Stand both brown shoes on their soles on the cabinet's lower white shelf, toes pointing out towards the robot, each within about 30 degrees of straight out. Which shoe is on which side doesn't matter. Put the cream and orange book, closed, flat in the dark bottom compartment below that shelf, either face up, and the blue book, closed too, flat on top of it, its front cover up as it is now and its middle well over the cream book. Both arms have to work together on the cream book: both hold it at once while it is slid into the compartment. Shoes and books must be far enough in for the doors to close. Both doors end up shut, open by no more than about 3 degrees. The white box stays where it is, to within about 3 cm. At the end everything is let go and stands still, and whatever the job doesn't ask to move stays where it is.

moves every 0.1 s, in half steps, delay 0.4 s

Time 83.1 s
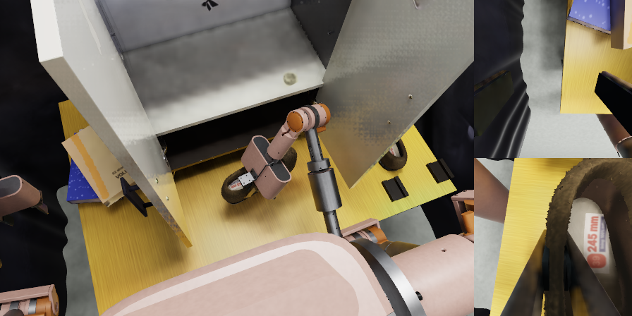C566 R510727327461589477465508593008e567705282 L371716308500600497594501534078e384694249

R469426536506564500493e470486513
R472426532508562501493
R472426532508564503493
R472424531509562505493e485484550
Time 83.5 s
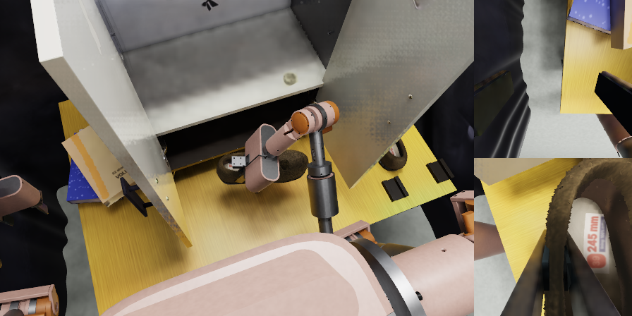C566 R505714334457590497508507599008e561702281 L371716308500600497594501534078e384694249

R475426529509560503493e488480570
R479426531512562502493
R479426531512562502493
R478430526510556501493e473446596
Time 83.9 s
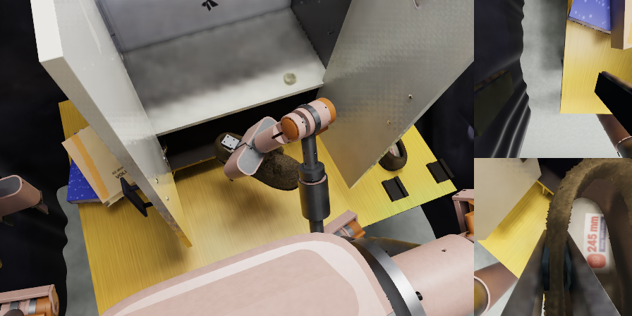C566 R499700341461590520555505583008e555699285 L371716308500600497594501534078e384694249

R481434525511552500493e474436605
R488450521510536497493
R492466516508524496493
R495484507503512499493e493476532
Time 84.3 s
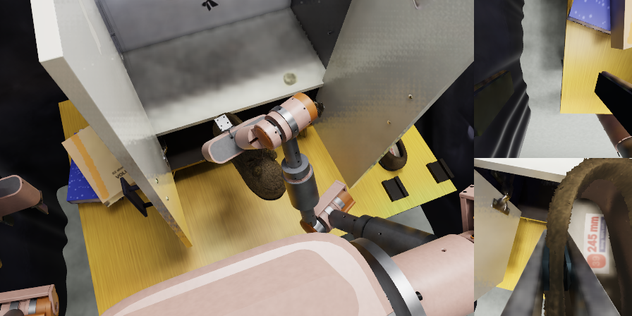C566 R495684347475587543590504544008e550691301 L371716308500600497594501534078e384694249

R497492503e502488520
hold
hold
hold
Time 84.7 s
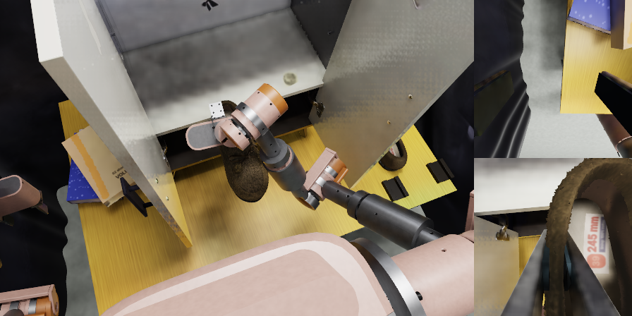C566 R493677350486585551597502524008e546684312 L371716308500600497594501534078e384694249

hold
R500498513e499498502
R500488549501504503493e497492508
R502480596501508504493e495482515
R511474639502512505493e491474525
R524474669501514504493e490466528
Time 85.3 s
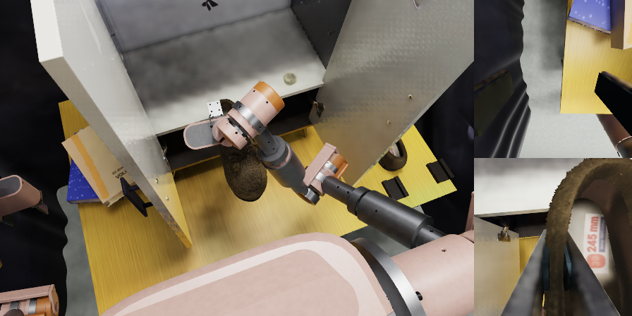C566 R493676351486585551597501525008e546682315 L371716308500600497594501534078e384694249

R539480685501512504493e489460532
R553492688499510502493e490458535
R563508677498508499493e492456535
R562520657496504499493e493458532
